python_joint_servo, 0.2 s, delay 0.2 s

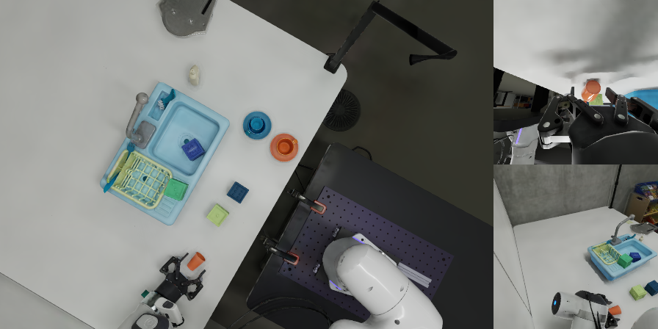R joints 75 74 -35 -86 14 105 144, 400 256 19, -21 -74 -64, 96 -27 0, 77. Camera 391 -66 1319, 1 -4 -100, -88 -48 1
arm.servo_j([1.302, 1.285, -0.613, -1.502, 0.252, 1.828, 2.519])
arm.gripper.move(0.077)

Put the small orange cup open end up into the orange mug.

arm.servo_j([1.323, 1.206, -0.625, -1.606, 0.263, 1.896, 2.494])
arm.gripper.move(0.076)
